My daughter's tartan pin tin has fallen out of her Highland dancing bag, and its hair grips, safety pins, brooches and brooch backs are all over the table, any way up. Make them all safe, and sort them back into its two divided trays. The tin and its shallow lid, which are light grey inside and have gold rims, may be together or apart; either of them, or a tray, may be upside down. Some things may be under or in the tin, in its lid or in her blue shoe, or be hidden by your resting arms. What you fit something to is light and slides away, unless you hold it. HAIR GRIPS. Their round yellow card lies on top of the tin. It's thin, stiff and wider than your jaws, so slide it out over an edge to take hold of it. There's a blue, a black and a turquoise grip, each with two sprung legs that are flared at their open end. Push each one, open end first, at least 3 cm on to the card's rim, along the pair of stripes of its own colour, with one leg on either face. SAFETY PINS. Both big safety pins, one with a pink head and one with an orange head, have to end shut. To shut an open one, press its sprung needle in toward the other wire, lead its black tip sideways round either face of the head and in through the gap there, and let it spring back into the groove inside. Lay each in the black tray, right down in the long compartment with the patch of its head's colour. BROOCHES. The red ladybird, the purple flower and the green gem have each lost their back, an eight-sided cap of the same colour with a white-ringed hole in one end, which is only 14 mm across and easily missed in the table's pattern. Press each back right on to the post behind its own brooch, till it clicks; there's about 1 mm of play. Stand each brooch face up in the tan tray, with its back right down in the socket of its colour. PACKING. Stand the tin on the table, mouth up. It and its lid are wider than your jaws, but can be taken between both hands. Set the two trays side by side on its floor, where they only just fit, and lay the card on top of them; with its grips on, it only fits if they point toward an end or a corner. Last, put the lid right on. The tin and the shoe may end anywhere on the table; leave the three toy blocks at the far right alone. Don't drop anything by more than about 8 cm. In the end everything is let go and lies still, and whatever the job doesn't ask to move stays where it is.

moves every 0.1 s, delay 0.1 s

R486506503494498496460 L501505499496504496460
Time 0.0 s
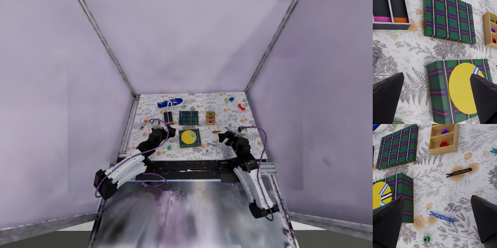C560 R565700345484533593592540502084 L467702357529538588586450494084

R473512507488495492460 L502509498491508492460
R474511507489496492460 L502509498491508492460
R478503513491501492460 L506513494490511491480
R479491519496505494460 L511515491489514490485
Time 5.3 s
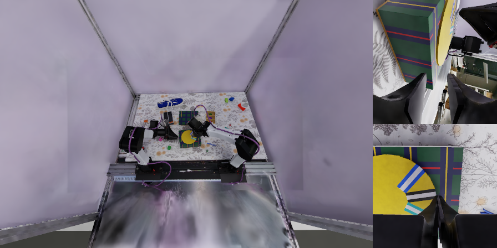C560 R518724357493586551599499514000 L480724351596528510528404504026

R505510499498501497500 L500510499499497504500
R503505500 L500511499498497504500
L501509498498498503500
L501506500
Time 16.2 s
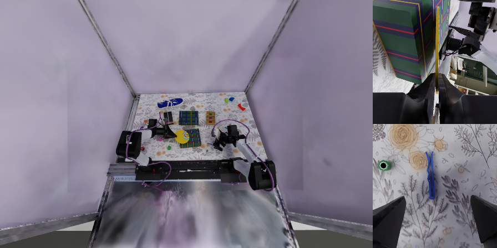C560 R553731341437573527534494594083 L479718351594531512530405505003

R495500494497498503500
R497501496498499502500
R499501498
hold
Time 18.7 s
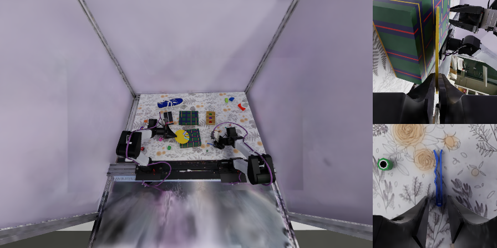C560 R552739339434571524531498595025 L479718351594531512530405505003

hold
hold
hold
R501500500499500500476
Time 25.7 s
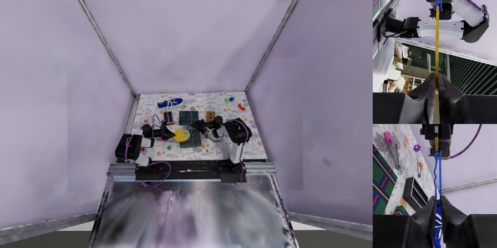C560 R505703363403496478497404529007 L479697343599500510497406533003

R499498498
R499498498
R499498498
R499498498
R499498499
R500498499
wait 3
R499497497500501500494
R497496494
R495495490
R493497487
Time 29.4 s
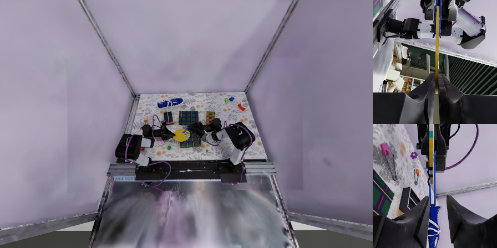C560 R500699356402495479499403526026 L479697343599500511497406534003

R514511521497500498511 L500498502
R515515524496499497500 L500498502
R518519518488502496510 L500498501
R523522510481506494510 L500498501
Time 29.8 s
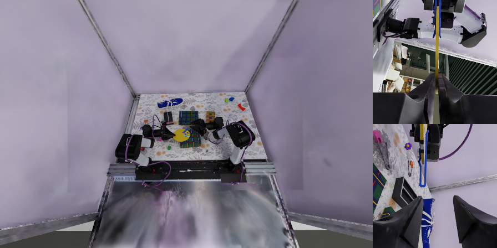C560 R505698362402495482501402522041 L479697343599500511497406535003

R529524505475510493508 L500498501
R534527501471513493500 L500498501
R537525503470515493500 L500498501
R538528504469516493500 L500498501
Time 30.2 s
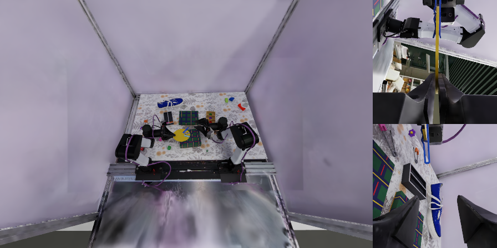C560 R514700364400497494501406533050 L479697343599500511497406535003

R539532505467516493500 L500498501
R540534503466516493500 L500498501
R541536502465516494500 L500498501
R541538499465516494500 L500498501
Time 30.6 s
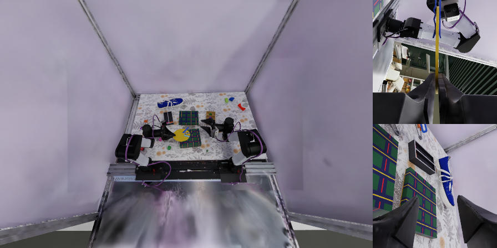C560 R528703368401503515506415552050 L479697343599500511497406534003

R541539497465516495500
R541540495465515495500
R541540494465515496500
R541539493466515496500
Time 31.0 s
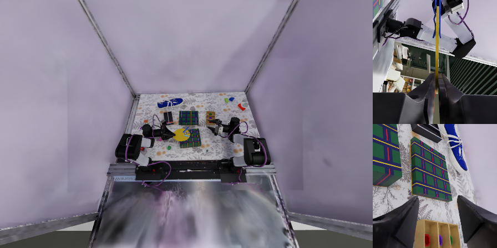C560 R540708370406511531513426566050 L479697343599500511497406534003

R540533495468514497500
R540528495469514497500
R540526494470514498500
R539526492470515499500
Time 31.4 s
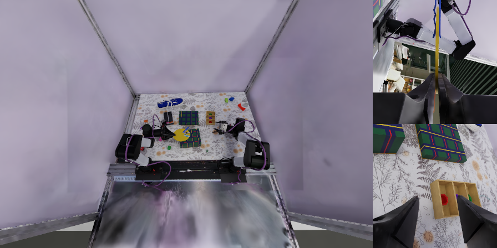C560 R556715372415527545524444579050 L479697343599500511497406533003

R538526491470515499500
R537527491470515500500
R537526492470515500500
R537525492470515501500
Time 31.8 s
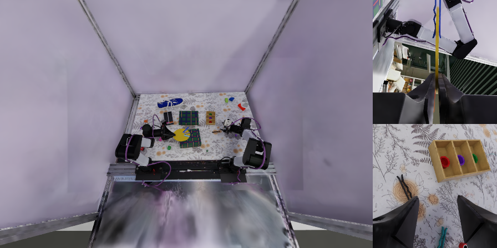C560 R568720373424539553535457583050 L479697343599500511497406533003

R536524492471516501500
R533522492472515501500
R521518491478511503500
R518517491478511504500
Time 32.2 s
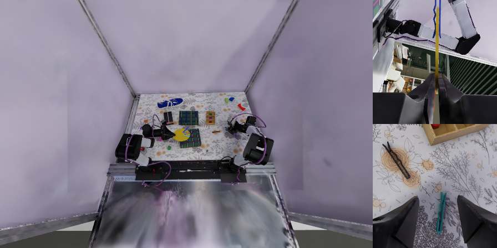C560 R581724373436554555547470583050 L479697343599500511497406533003

R515515491479511505500
R516514492480511505500
R512511493483509506500
R508511492484509506500
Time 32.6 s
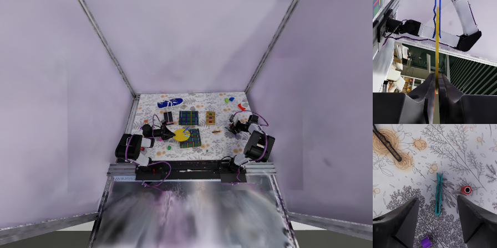C560 R588727373443562554554479581050 L479697343599500511497406533003

R506510493485508506500
R504509493485508506500
R505508494486507506500
R505508494486507507500
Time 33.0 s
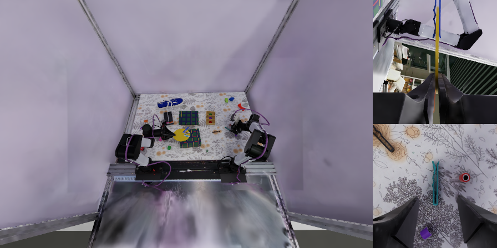C560 R591729373448567553559483579050 L479697343599500511497406533003

R504509494487507507500
R502509494488507507500
R498508493490505507500
R496506493491503508500
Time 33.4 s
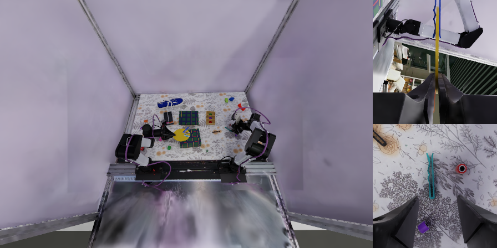C560 R594730373452571552563487576050 L479697343599500511497406533003

R495505494492502508500
R495504495493502508500
R494504495493502508500
R494504495494502507500
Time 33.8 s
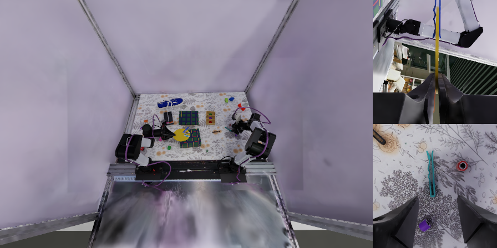C560 R595730373452572550564490576050 L479697343599500511497406533003

R494502496496501506500
R495499498499500504500
R496498500
R498497502
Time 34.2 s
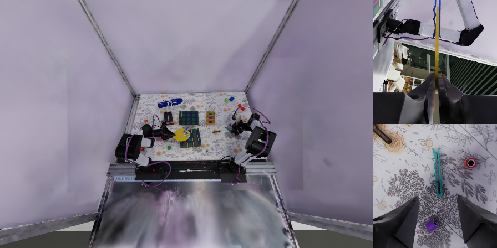C560 R594732371449572547566497575050 L479697343599500511497406533003

R499498502
R500499502
R500499501
hold
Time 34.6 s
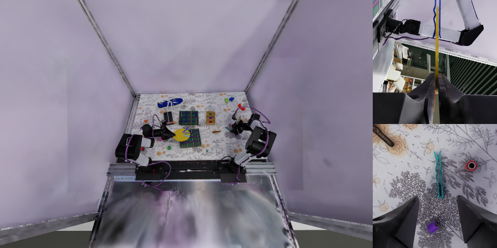C560 R593731371448571547566498575050 L479697343599500511497406533003

hold
R500506503501498499474
R499510504501496499474
R499514505501495499481
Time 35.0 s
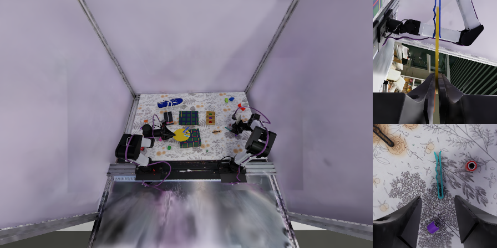C560 R593731371448571547566498575034 L479697343599500511497406533003

R498514505501494499500
R499511506502494498500
R499509506503495498500
R500508506504496498500
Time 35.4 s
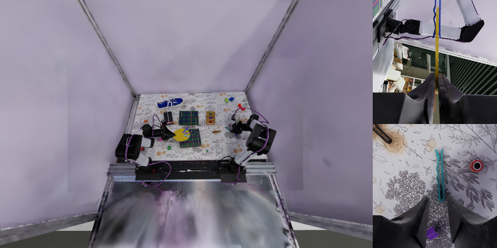C560 R593736371446571545564501577025 L479697343599500511497406533003

R500509505504497498500
R499509504503497498500
R498508501502497498500
R497507499501497499500
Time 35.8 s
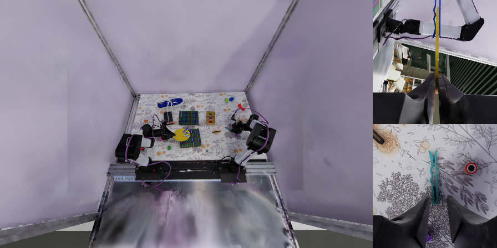C560 R594737373446571546564498577025 L479697343599500511497406533003

R496506498
R496507497
R496507497
R496506497
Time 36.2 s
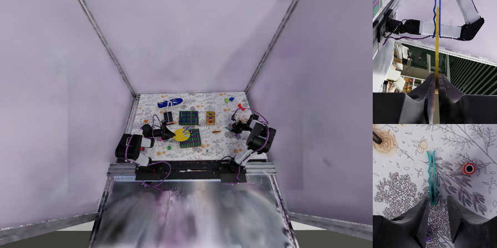C560 R594737374447571546563496578025 L479697343599500511497406533003

R496505496
R496503497
R498502498
hold
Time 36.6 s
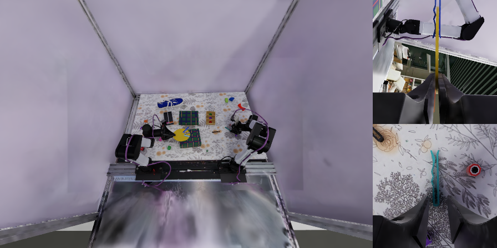C560 R593738373446571545561497579025 L479697343599500511497406533003

hold
hold
R500500500500501500476
R500500500500501500476
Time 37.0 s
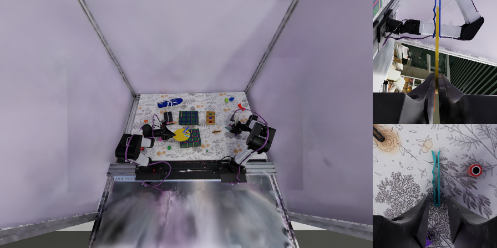C560 R593738373446571545561496579020 L479697343599500511497406533003

R500500500500500500486
R501499500499500500494
R500499500499500500494
R501499500499501500494
R489489497498499502494 L503502505506500500498
R478480495496498503494 L505505511512501501497
R472473494495497504494 L506506514515501501497
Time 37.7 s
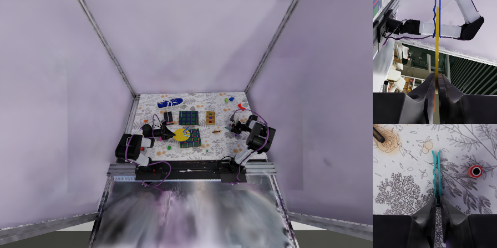C560 R592738373445571544560497580007 L479696344599500511497405532003

R466468496493496508494 L509511519519501501498
R464467499491495511494 L511513520523501501497
R472474501491496510494 L509512517519501501497
R466479498488495513494 L510511520522500501497
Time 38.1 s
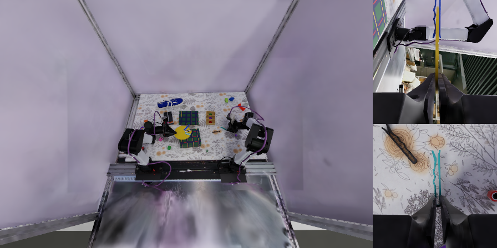C560 R581732371438570536554505584007 L481698349600499508498402517003

R462484494485494515494 L511512523525499501497
R455484494482492518494 L514515528528500501498
R452482495482490519494 L514518531529499501497
R452480495481490519494 L514518532530499501498
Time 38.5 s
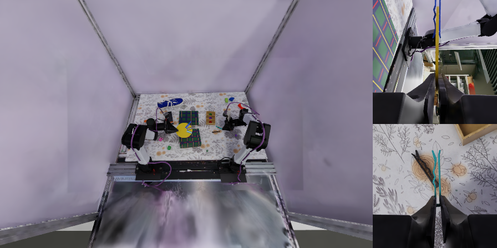C560 R570728372427565521545521587007 L484701356600498505499400495003

R452481494481491519494 L514518532530499501498
R451481493481490519494 L515518532530499501498
R450480493481490520494 L515519531530499501498
R452480495482491519494 L514519530528499501498
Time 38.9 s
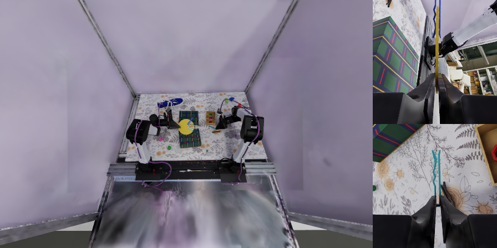C560 R556726371416555501529542586007 L488704365600498503499406467003

R456480495483492518494 L513519527524498501498
R464481495487494515494 L511518522519498501498
R471482496489495513494 L509517517514498501498
R477483497492497511494 L507516514511498501498
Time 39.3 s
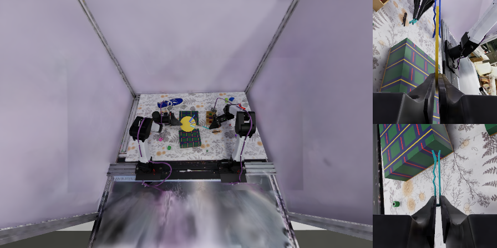C560 R543724370410541485514558580007 L491706372600497501498417444003

R480484499493497509494 L506514512508498501498
R483486499494498507494 L506513511506498501498
R486487500495498506494 L506513509504498501498
R488489500496499506494 L506513508503498501498
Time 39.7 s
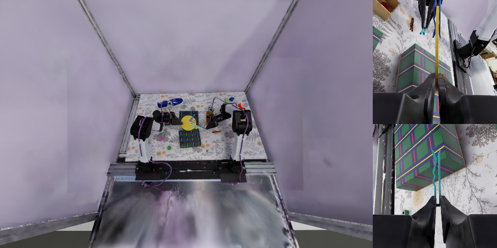C560 R537722369408534479507564576007 L491707375600497501498424435003

R489490501496499505494 L505513507502498501498
R490490501497499505494 L505513508502498501498
R489490501497498505494 L505513508502498501498
R492491501498499504494 L505513507
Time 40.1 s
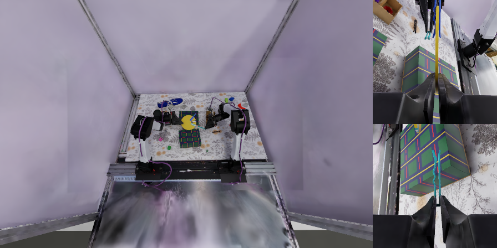C560 R534721369408530477503567574007 L492708376600497500498427431003

R495492501498500503494 L504512505
R498492501 L503512504498498501498
R499492501 L503511503497498501498
R499492501 L503511503497498501498
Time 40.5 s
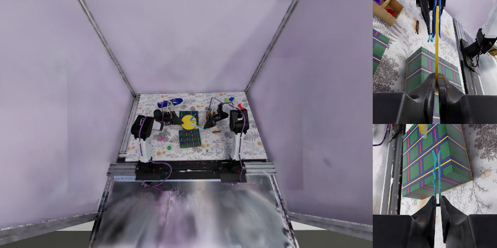C560 R532721369407528476501567574007 L492709377600497500498429430003

R500493501 L503510503497498501498
R500494502 L502506502
R500495502 L501502502
R500498501
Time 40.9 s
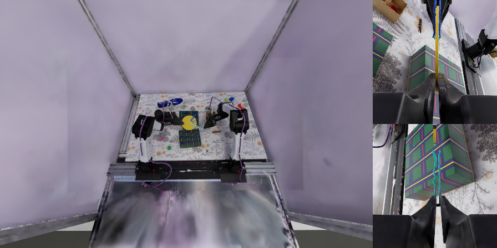C560 R532719369407527476501568573007 L493711377600498502500427432003

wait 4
R499503499501499499494
R498505499502497498494 L500499500
R499505499502498498494
R499505499502498498494
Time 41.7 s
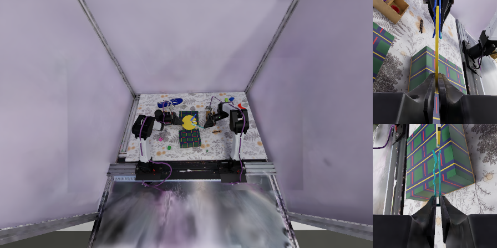C560 R532719369407527476500568573007 L493711378600498502500427432003

R499504499502498498494
R500504499502498498494
R500504499502498498494
R500504500502498498494
R500504500502498498494
R500504500
R501503500
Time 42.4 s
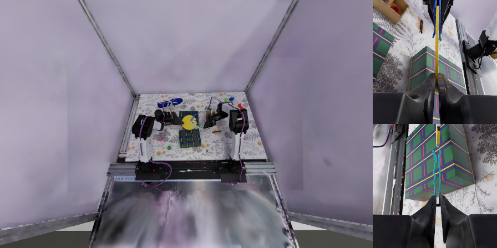C560 R531719369407527475500568574007 L493711378600498502500427432003

R501502500
hold
hold
hold
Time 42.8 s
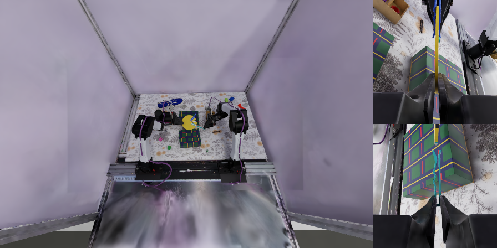C560 R532720369408529474500567574007 L493711378600498502500427432003

hold
R498499501501500502494
R495498502502500503494
R493498503503500503494
R491497504503500504494
R490496505503501505494
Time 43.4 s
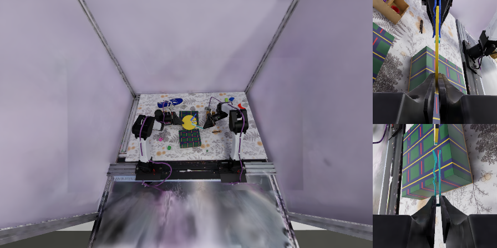C560 R531720369408529474499566575007 L493711378600498502500427432003

R490495505503501506494
R491495505502502506494
R493495504501502505494
R495495504501502505494
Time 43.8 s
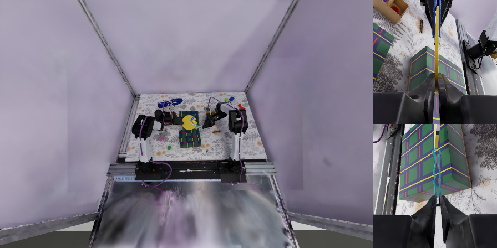C560 R529720369408528474497564577007 L493711378600498502500427432003

R495495504501502504494
R496495504501502504494
R496495504500502504494
R496495503500502504494
R496496503500502504494
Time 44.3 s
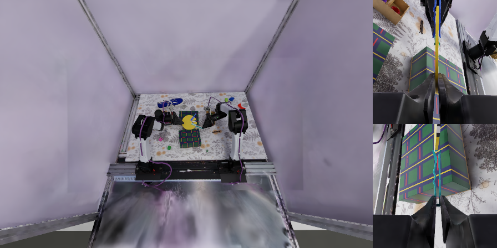C560 R529720370407527474497563577007 L493711378600498503500427431003

R497497502
R499499501
hold
hold
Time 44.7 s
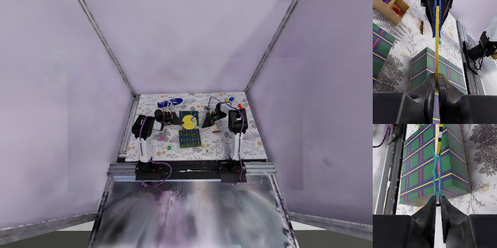C560 R528719370406525475497563577007 L493711378600498503501427431003

R496498501498501500494
R494496502496501499494
R490495503496501499494
R487494504497500498494
R487494505 L500501498
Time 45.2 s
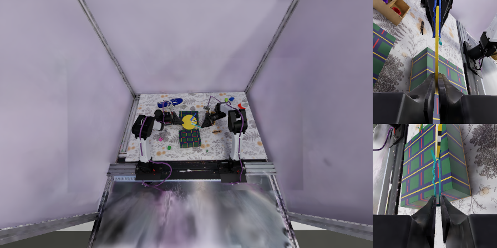C560 R526719371406524475497565576007 L493711378600498503501427431003

R491494505
R494495504
R495495504
R494495505
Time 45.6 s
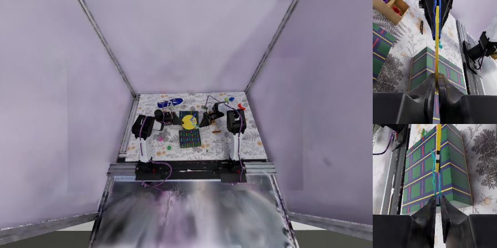C560 R523718371406523475496567575007 L493711378600498503500427431003

R493495505
R495495505502500497494
R498495504503500497494
R501495504503500497494
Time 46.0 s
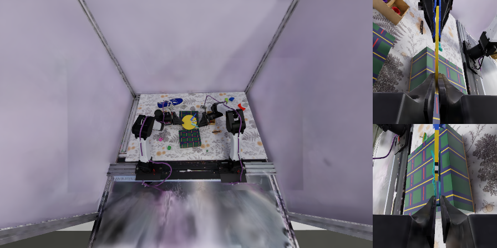C560 R520718371406522474496568573007 L493711378600498503500427431003

R502495504504500497494
R503495504504500497494
R503495504504500497494
R503496503504500497494
